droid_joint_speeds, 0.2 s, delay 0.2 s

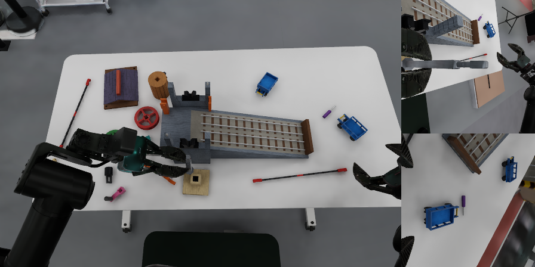R joints 12 -12 -36 -109 24 17 62, 419 -458 78, 76 18 -62, 45 -84 30, 95. L joints -4 34 -10 -126 -1 28 -81, 342 60 186, -2 -84 -55, -99 9 -9, 12. Camera 146 -4 860, 39 4 -92, 2 -100 -4

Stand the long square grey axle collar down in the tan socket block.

[0.00, 0.00, 0.00, 0.00, 0.00, 0.00, 0.00, 0.00, 0.01, -0.08, -0.01, 0.13, 0.08, 0.01, 0.00, 1.00]
